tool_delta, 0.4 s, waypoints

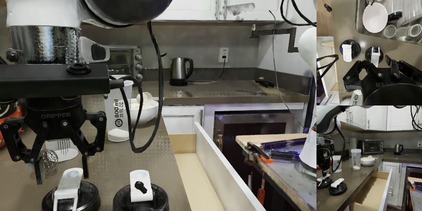R -148 194 314, 0 100 1, -97 0 -25, 62. Camera 270, 0 25 97, 100 0 0

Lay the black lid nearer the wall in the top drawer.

R500497524500501508499
